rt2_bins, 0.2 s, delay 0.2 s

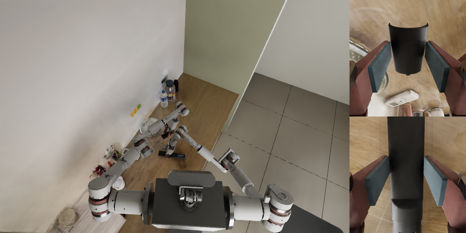R 406 136 40, 3 23 -97, 99 -12 0, 40. L 551 145 82, -19 28 -94, -83 -55 0, 40. Camera -126 40 1366, 55 3 -84, 5 -100 -1

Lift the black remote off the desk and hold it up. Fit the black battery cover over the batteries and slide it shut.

0 128 129 129 128 128 128 255 128 128 132 128 128 128 255
